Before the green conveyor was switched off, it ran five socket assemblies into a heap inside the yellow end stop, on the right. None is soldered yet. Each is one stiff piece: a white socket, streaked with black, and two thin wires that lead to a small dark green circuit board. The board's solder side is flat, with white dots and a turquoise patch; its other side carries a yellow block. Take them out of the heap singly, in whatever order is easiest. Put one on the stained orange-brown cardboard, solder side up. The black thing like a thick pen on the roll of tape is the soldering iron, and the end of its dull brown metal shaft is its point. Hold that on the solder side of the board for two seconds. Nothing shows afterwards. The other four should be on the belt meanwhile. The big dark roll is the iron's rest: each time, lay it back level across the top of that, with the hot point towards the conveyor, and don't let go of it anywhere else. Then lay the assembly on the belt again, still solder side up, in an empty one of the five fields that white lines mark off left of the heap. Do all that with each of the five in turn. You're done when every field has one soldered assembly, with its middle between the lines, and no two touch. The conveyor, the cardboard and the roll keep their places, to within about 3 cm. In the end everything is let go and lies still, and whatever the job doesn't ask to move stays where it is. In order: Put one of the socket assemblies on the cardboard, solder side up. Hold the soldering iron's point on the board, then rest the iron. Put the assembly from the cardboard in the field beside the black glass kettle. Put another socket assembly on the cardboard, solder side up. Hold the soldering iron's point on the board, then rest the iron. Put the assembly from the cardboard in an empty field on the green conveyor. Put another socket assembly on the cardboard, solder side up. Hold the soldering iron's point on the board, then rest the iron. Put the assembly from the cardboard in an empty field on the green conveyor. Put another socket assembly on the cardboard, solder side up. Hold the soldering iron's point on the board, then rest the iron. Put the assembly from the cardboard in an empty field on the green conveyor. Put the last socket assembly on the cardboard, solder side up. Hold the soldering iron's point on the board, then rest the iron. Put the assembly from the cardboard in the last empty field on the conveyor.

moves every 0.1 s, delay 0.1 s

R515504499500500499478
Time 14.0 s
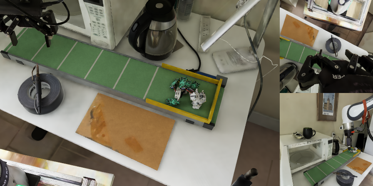C558 R424636373493597477400493499089e402528280

R529507497501499498478
R533508497501499497481
R541510496501498497490
R545512495501498496500
R549513495501497495500
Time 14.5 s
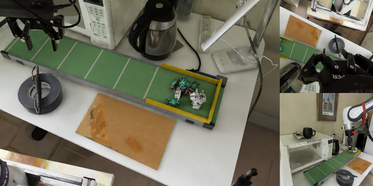C558 R434638372496597478400495500066e403528281

R539511496501497496500
R539511496501497496500
R541511496501497496500
R548512495501497496500
R539510496501497497500
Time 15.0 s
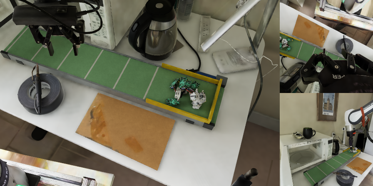C558 R448642371500598479400500498066e404527284

R541510496501497497500
R543510497501497496500
R549510497501497495500
R540508498501497496500
R541508497501497496500
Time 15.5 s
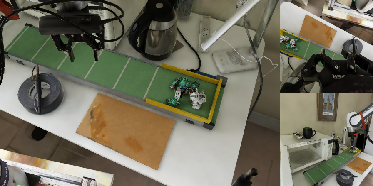C558 R463646369504598481400504497066e407527288

R544509498501497496500
R550510497500497495500
R541508497500497496500
R542509497500497496500
R544510498500497496500
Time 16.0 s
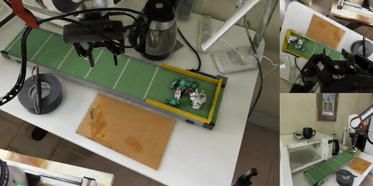C558 R476649367508598482400508496066e410528293

R550510497500496495500
R541508497500497496500
R543509497500497496500
R545510497500497496500
R550511497500497495500
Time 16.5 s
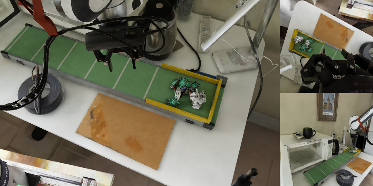C558 R490653366513598484401512494066e414529299

R541509497500497496500
R543509497500497496500
R545509497500496496500
R551510496500496495500
R541508496500497496500
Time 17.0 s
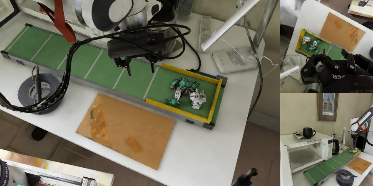C558 R505656365517597485402516493066e419531305

R543510496500497496500
R545510497500497496500
R550511497500497496500
R540509498500497497500
R541510498500498497500
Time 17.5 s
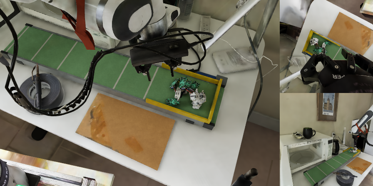C558 R520659363522596486403521491066e425534311

R540511500501498497500
R541510500502498497500
R538510499502498498500
R528508500
R524506501
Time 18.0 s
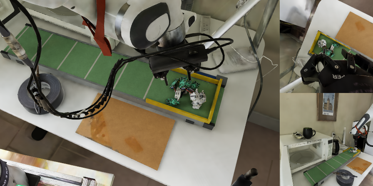C558 R532663362526596487404525490066e430538317

R520505502501498499500
R519504502
R517504501
R516504501
R515504501502499499500
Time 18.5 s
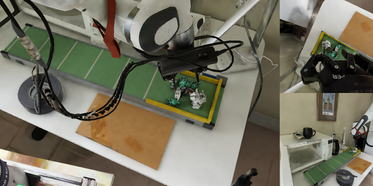C558 R537664361527595486404526489066e433540319

R514504501
R513504501
R510503501
R508502502
R505501502
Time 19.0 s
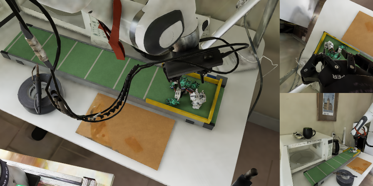C558 R541665361529595487404527489066e435541320

R504501502
R503501502
R503501502
R503501502
R502501501
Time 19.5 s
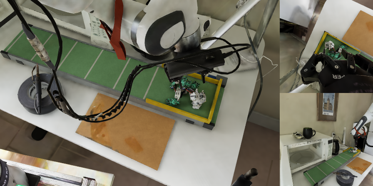C558 R542665361528595488404527489066e436542321

hold
hold
hold
hold
hold
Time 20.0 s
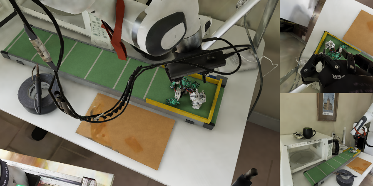C558 R542665362528595488404527488066e436542321

hold
R502511501500500500480
R505523501500499500480
R507529501500499500483
R509530501499499500493
R510527501
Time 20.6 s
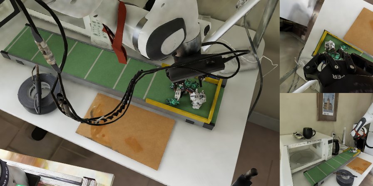C558 R543672362528595489404527488046e439545323

R510522501
R509520500
R508519499
R506513499
R504508500
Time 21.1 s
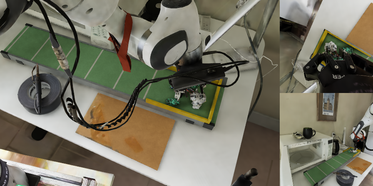C558 R546680361528595488404527487047e443549327

R502503501500500500460
R501500502500500500460
R500499502500500500460
R500499501500500500466
R500499500500500500469
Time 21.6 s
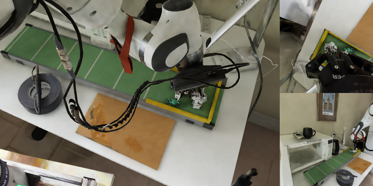C558 R546680361528595488405527487031e443550327

R500499500500500500469
R500499500500500500469
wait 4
R497490496
R494481492
R494465492
R493450491
R491457491
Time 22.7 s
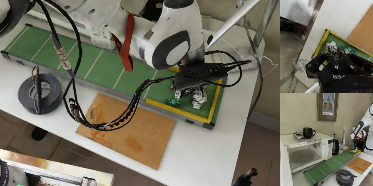C558 R548675362529595489405528488031e442548326

R489470491
R488485492
R488496491
R489499491
R490499492
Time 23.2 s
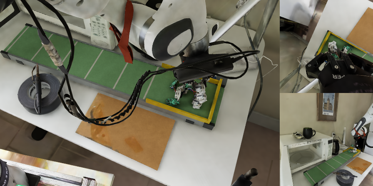C558 R547668361529595490405528488031e439544322

R492497494
R495495495
R497495497
R499496498
hold
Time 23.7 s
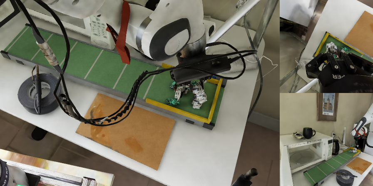C558 R545667359528595489405527486031e438543321

hold
R501502501
R501502501
R502502501
R502501501
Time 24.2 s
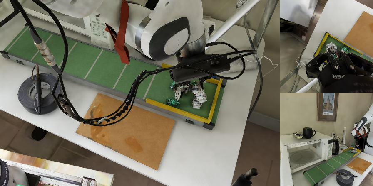C558 R544667359528595488404527487031e438543321

R502501501
R502501501
R502501501
R502501501
R502501501
R502501501
R502501501
R502501501
R502501501
R502501501
R502501501
R502500501
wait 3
